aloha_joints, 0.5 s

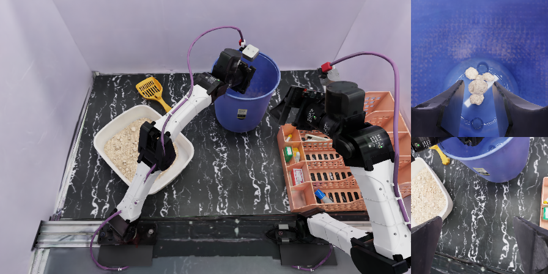R joints 19 60 88 -57 -2 25, 250 -194 375, 82 31 -48, 13 -92 -38, 86. L joints -39 138 140 -30 2 1, 504 -113 224, 66 -59 -47, -66 -75 1, 33. Camera -182 27 972, 51 1 -86, 0 -100 -1
[-0.685, 2.405, 2.445, -0.530, 0.030, 0.014, 0.38, 0.328, 1.046, 1.533, -0.990, -0.037, 0.445, 1.00]

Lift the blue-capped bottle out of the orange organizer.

[-0.693, 2.424, 2.502, -0.504, 0.005, 0.005, 0.41, 0.328, 1.046, 1.533, -0.990, -0.037, 0.445, 1.00]
